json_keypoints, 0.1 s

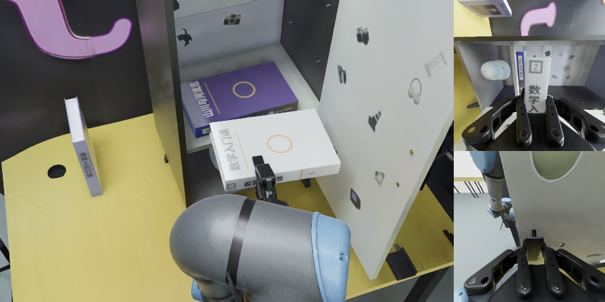R 268 -223 557, -2 82 -57, 100 3 0, 33. L 441 40 412, 99 -14 -4, 4 0 100, 37. Camera -190 322 1307, 60 -20 -77, -32 -95 0
{"right": {"points": [270.8, -321.1, 625.8, 242.0, -223.4, 557.1, 294.7, -222.0, 557.2]}, "left": {"points": [322.2, 56.4, 416.8, 442.0, 39.9, 440.4, 439.8, 39.9, 383.9]}}

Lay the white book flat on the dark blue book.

{"right": {"points": [270.8, -321.1, 625.8, 258.4, -222.9, 557.1, 278.4, -222.4, 557.2]}, "left": {"points": [339.3, 54.8, 415.9, 458.6, 39.6, 422.2, 458.0, 39.6, 402.0]}}
